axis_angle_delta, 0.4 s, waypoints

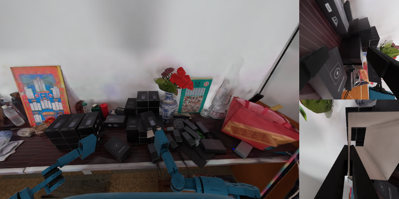R 522 -27 255, 94 33 7, 7 3 -100, 2. L 541 346 143, 83 -48 -27, 11 -32 94, 72. Base. Camera 55 -2 776, 85 0 -53, 0 -100 0

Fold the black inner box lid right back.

right position: 5.1 -0.6 -1.8; rotation: -0.08 0.24 -0.97 7.0; gripper: 0.2
left position: 0.5 0.8 -1.4; rotation: -0.40 0.91 -0.11 4.4; gripper: 7.2
base: 0.0 0.0 0.0
